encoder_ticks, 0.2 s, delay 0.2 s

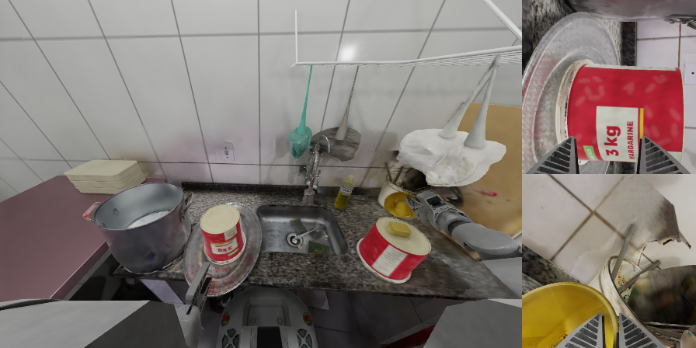R joints -104 -35 35 -110 0 -20 10, 385 -649 324, 90 -33 -30, -5 -75 66, 11. L joints 143 48 28 -139 -109 -48 -28, 108 203 249, 95 -4 -30, 30 -2 95, 55. Base. Camera -110 26 774, 84 0 -54, 0 -100 -1
866,1648,2445,792,2053,1826,2163,11,3680,2593,2366,463,803,1498,1733,55,0,0,2048

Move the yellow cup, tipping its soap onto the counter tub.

959,1620,2417,890,2134,1809,2239,0,3680,2593,2366,463,803,1498,1733,56,0,0,2048
